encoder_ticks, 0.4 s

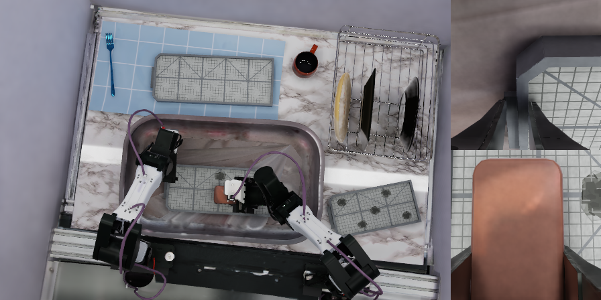R joints 46 99 48 6 -37 -33, 211 43 48, -5 83 -55, 100 6 0, 52. L joints -11 93 54 -45 0 -14, 247 255 28, 10 0 -99, 7 -100 1, 16. Camera 148 55 1505, 14 2 -99, 13 -99 0
2567,3176,2592,2118,1623,1674,52,1918,3105,2660,1539,2045,1889,16

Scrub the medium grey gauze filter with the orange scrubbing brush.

2536,3168,2617,2035,1605,1631,11,1915,3123,2648,1554,2049,1886,0
